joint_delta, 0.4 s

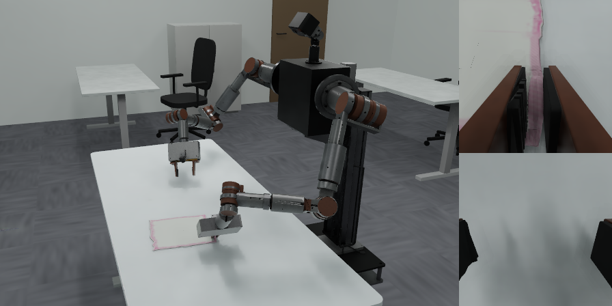R joints -64 66 76 -93 54 90 -30, 487 -185 67, 11 50 -86, 89 -43 -13, 72. L joints -110 -64 106 -81 -75 80 75, 508 311 24, -6 -72 -69, -100 9 -1, 10. Camera 946 1677 863, -32 -88 -34, -94 34 0

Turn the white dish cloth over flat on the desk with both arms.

R647629274734622279407500 L500500500500500500500490
